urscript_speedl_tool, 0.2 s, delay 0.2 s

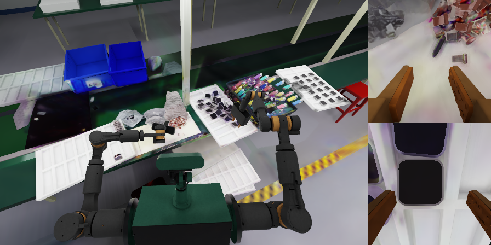R 374 943 730, -1 100 1, 43 1 -90, 59. L -130 947 677, 1 84 54, 97 12 -20, 29. Camera 1001, 0 79 62, 100 0 0

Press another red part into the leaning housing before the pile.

speedl(in_tool([0.000, 0.000, 0.000, 0.00, 0.00, 0.00]), a=5) # right
rq_move(49) # right
speedl(in_tool([0.006, 0.045, 0.025, -0.09, 0.07, -0.19]), a=5) # left
rq_move(152) # left
